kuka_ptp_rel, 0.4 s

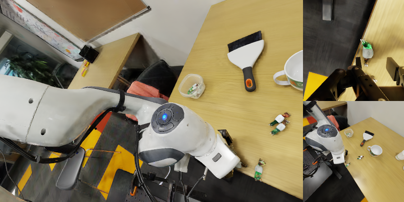R joints -11 26 -24 -143 35 165 17, 336 -296 61, -1 -1 -100, 100 8 -1, 45. Camera 239 -514 631, 37 72 -59, 26 -69 -67

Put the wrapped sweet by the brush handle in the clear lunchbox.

PTP_REL {A1 0.04, A2 0.77, A3 0.06, A4 0.37, A5 0.09, A6 0.10, A7 0.39}
GRIP(45.8)
